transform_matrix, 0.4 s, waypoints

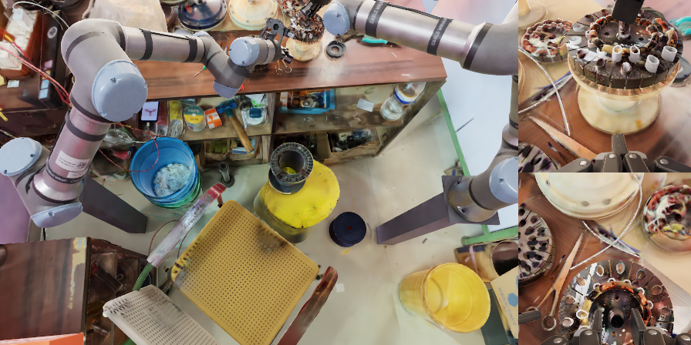R 576 -121 160, 18 19 -96, 72 -70 0, 29. L 492 -49 82, 59 -43 -68, -59 -81 0, 1. Camera -317 20 1063, 33 0 -94, 4 -100 1
right matrix: 0.674 0.716 0.183 0.576 0.690 -0.698 0.192 -0.121 0.265 -0.003 -0.964 0.160; gripper: 0.029
left matrix: 0.553 -0.590 0.589 0.492 -0.402 -0.808 -0.431 -0.049 0.730 0.002 -0.684 0.082; gripper: 0.001

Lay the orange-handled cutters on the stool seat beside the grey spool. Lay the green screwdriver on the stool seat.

right matrix: 0.775 0.584 0.242 0.518 0.560 -0.812 0.168 -0.065 0.294 0.005 -0.956 0.184; gripper: 0.041
left matrix: 0.716 -0.622 0.316 0.483 -0.573 -0.783 -0.243 0.088 0.398 -0.007 -0.917 0.101; gripper: 0.017
